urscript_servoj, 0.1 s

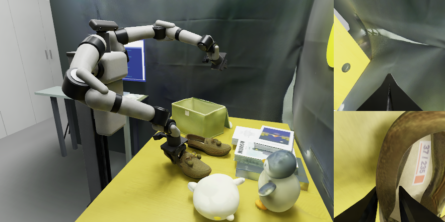R joints -49 56 -66 -102 -39 -25 -54, 447 -153 66, 6 15 -99, 41 90 16, 26. L joints -99 41 -92 -70 -115 -70 -18, 569 429 382, 42 75 -51, 25 44 86, 0. Torso joints 600. Base. Camera 669 -886 567, -32 88 -34, 94 34 0
servoj([-0.8605, 0.9779, -1.1591, -1.7770, -0.6776, -0.4341, -0.9461]) # right
rq_move(181) # right
servoj([-1.7222, 0.7206, -1.6005, -1.2147, -2.0106, -1.2212, -0.3054]) # left
rq_move(255) # left
set_torso([0.600])
set_base([0.000, 0.000, 0.0000])

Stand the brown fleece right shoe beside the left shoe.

servoj([-0.8631, 0.9825, -1.1591, -1.7824, -0.6744, -0.4320, -0.9511]) # right
rq_move(255) # right
